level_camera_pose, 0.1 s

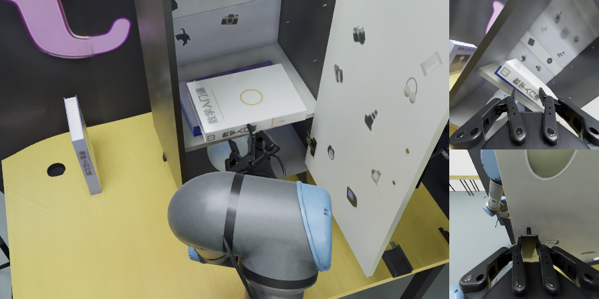R 370 750 608, -77 57 -28, -34 0 94, 33. L 40 918 790, -26 4 96, 71 -67 22, 54. Camera 1307, 0 77 63, 100 0 0
R592688402423557472466500594033 L510730448474504596571433522054

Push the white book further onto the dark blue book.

R592688402423557472465500594000 L510729447474504596594480526054
